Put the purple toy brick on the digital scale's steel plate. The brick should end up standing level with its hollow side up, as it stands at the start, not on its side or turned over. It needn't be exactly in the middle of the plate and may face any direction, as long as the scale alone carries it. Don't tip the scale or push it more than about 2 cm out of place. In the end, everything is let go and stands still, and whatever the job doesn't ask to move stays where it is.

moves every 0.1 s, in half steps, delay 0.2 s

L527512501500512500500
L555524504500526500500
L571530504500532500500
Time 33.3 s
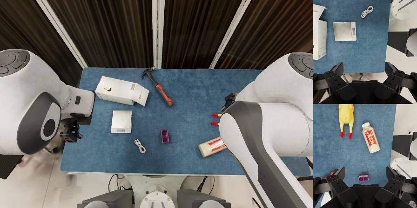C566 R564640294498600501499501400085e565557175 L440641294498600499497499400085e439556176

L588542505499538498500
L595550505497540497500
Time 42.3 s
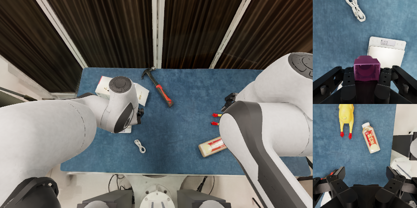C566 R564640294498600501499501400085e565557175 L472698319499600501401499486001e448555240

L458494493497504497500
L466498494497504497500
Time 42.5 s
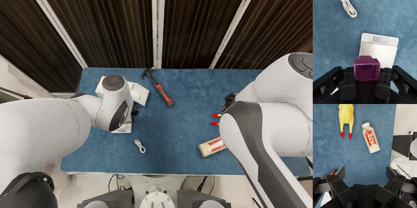C566 R564640294498600501499501400085e565557175 L467698321499600501401499486001e446555240

L471500493497504497500
L475502495497506497500
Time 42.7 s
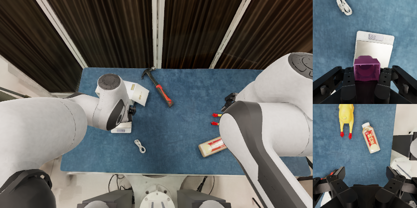C566 R564640294498600501499501400085e565557175 L464698322498600501401499486001e446555241

L478502495499506496500
L479502499499506496500
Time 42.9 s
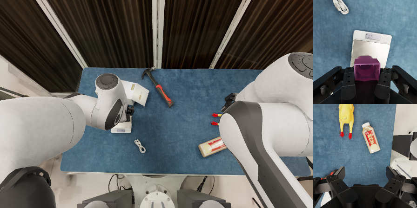C566 R564640294498600501499501400085e565557175 L462699322498600501401498485001e445555241

L480500501499504496500
L480500501
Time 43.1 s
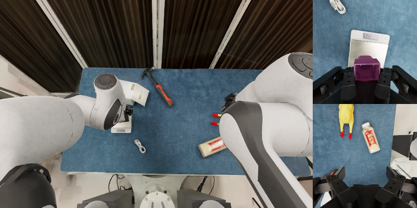C566 R564640294498600501499501400085e565557175 L461699322498600500401498486001e445555242

L487496500
L492494499499504496500
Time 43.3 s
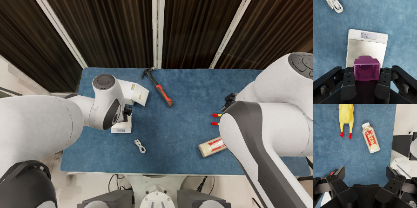C566 R564640294498600501499501400085e565557175 L459700322498600500401498486001e445555242

L496492498499504496500
L497492497499504496500
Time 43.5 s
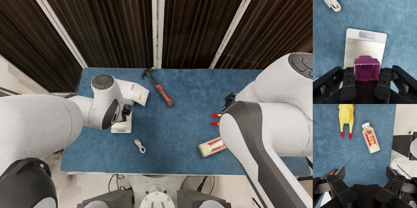C566 R564640294498600501499501400085e565557175 L458701322498600500401498486001e445555243

L497490497499504496500
L497490497499504496500
L497490497
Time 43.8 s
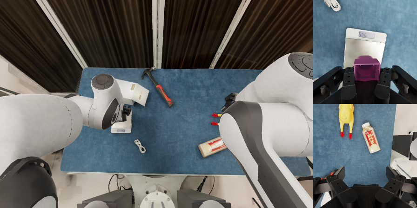C566 R564640294498600501499501400085e565557175 L458701322498600500401498486001e445555243

L501492494
L503492495
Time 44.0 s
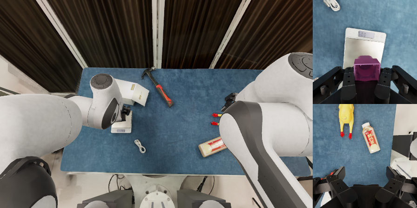C566 R564640294498600501499501400085e565557175 L458701323499600500401499486001e444555243

L506492495
L505492493
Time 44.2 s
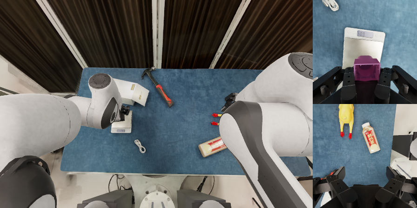C566 R564640294498600501499501400085e565557175 L457701323500600500401500487001e444555243

L503492495
L499492496
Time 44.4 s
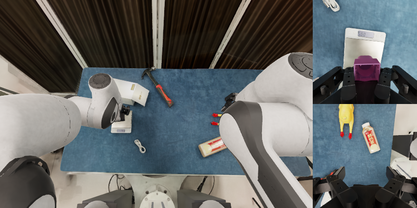C566 R564640294498600501499501400085e565557175 L458701323500600500401500488001e444555243

L498494494
L496498493
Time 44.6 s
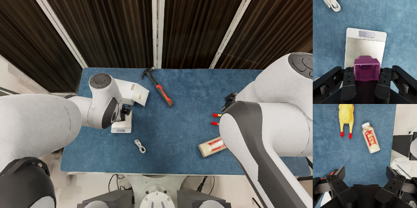C566 R564640294498600501499501400085e565557175 L458700323500600500401500488001e444555243

L498500494
L498502494
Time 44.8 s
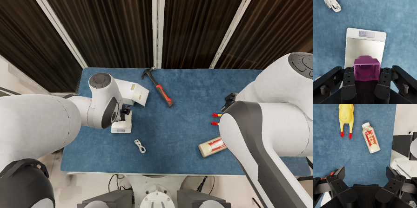C566 R564640294498600501499501400085e565557175 L458700323500600500401500488000e444555242

L499502496
L499502496
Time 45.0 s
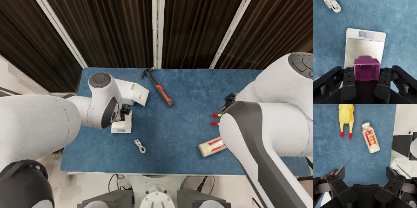C566 R564640294498600501499501400085e565557175 L458699322500600500401500488000e444555242

hold
hold
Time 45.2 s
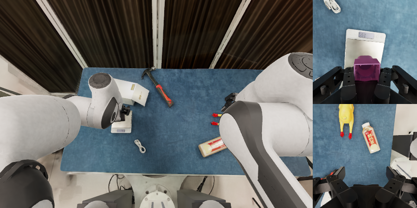C566 R564640294498600501499501400085e565557175 L458700322500600499401500488000e444555242

hold
hold
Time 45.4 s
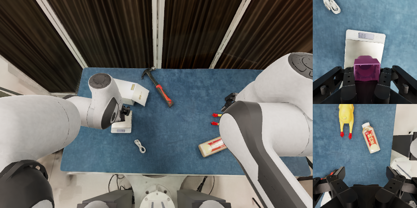C566 R564640294498600501499501400085e565557175 L458700322500600499401500488000e444555242

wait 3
L501518502
L503532503
L504544505
L506550508
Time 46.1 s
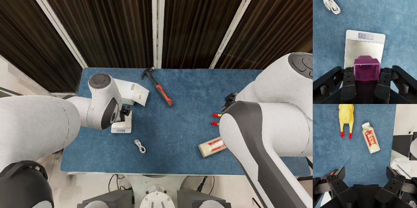C566 R564640294498600501499501400085e565557175 L458700321500600499401500488000e444555242

L506552511
L507546512
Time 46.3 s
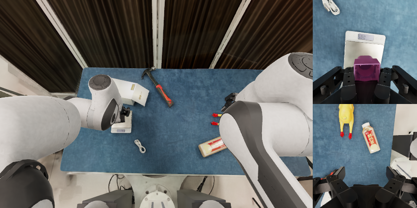C566 R564640294498600501499501400085e565557175 L458701321500600499401500488000e444555243

L506540513
L506538513
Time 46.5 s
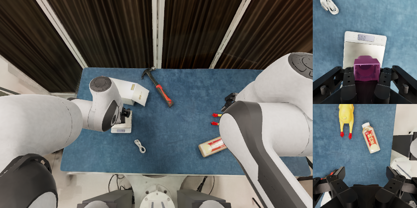C566 R564640294498600501499501400085e565557175 L458703320500600499401500488000e444556244

L506536516
L506534516
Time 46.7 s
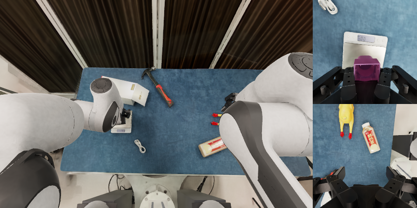C566 R564640294498600501499501400085e565557175 L458705320500600499401500488000e444557246

L506534516
L506534516
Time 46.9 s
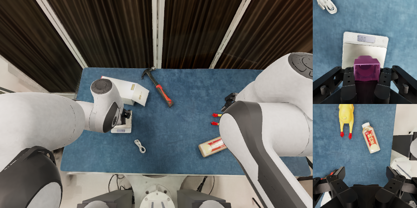C566 R564640294498600501499501400085e565557175 L458706320500600499401500488000e445557247

L506530516501500502514
L504526517501500502510
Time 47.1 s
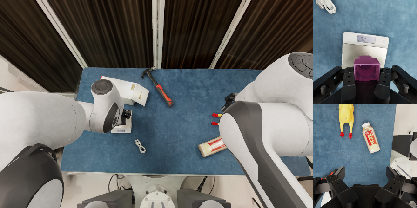C566 R564640294498600501499501400085e565557175 L458707320500600499401500488000e445558247

L505522519501500502509
L505520519
